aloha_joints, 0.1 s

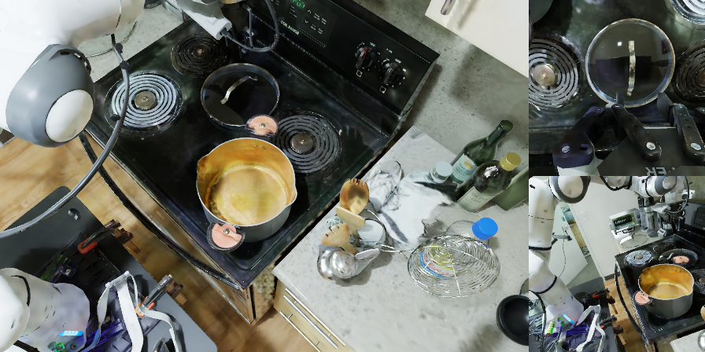R joints 5 35 6 -82 -5 118 18, 715 115 196, 3 -1 -100, 13 99 0, 49. Camera 208 -416 936, 34 29 -89, 66 -75 1
[0.083, 0.618, 0.106, -1.428, -0.091, 2.065, 0.321, 0.56]

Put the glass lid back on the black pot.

[0.084, 0.650, 0.112, -1.388, -0.086, 2.039, 0.323, 0.55]
